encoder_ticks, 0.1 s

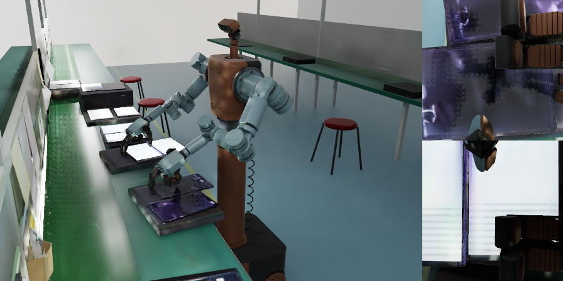R joints 125 -65 16 97 -17 -59 -103, 424 -243 66, -43 8 -90, -86 26 44, 123, tips -75 -60 118, -122 -199 96, -99 -215 89, -14 -82 62, 5 -92 52. L joints -131 -64 -22 112 10 -82 108, 407 226 69, -42 -13 -90, 81 39 -43, 117, tips -78 60 117, -107 190 104, -84 206 97, -12 83 61, 8 92 53. Torso joints 137. Base. Camera 861 1808 858, -36 -87 -34, -93 38 0
3475,1314,2231,3155,1855,1380,875,123,-75,-60,118,-122,-199,96,-99,-215,89,-14,-82,62,5,-92,52,559,1323,1794,3321,2158,1114,3277,117,-78,60,117,-107,190,104,-84,206,97,-12,83,61,8,92,53,137,0,0,2048

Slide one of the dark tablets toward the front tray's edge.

3473,1314,2231,3157,1855,1379,875,113,-75,-59,118,-122,-199,96,-99,-214,89,-14,-82,62,5,-92,53,579,1323,1813,3369,2188,1068,3263,113,-78,59,117,-107,191,103,-84,207,97,-12,83,62,8,92,54,137,0,0,2048
